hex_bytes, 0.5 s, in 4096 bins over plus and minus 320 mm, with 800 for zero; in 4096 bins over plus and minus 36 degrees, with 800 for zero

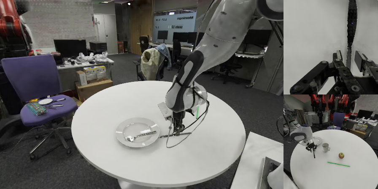R 195 540 615, 1 100 -3, -15 3 99, 31. Camera 567, 0 44 90, 100 1 0

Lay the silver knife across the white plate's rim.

7F77F182D7F27FF7F6A5B
